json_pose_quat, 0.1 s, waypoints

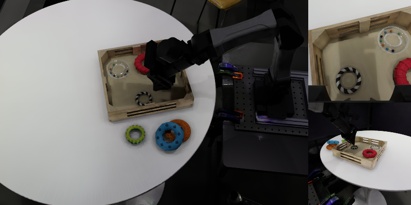R 450 71 64, 68 0 -73, 1 -100 0, 33. Camera 402 740 1071, 4 -51 -86, -100 -9 0
{"arm": {"position": [0.450, 0.071, 0.064], "rotation": [0.000, -0.930, -0.003, -0.367], "gripper": 0.033}}

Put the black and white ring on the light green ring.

{"arm": {"position": [0.457, 0.074, 0.063], "rotation": [0.007, -0.927, 0.001, -0.376]}}
